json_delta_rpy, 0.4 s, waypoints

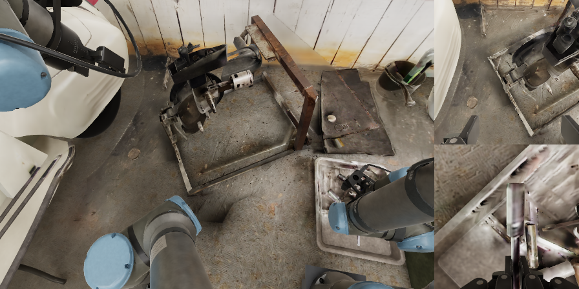R 299 -385 88, 3 6 -100, 74 -67 -2, 10. L 372 346 603, 46 -1 -89, 3 -100 2, 88. Camera 33 4 944, 48 14 -87, 17 -98 -7

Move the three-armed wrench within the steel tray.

{"right": {"position": {"x": -3.7, "y": 15.6, "z": -44.6}, "rotation": {"roll": 1.0, "pitch": 2.3, "yaw": -23.7}, "grip": 0.00}}
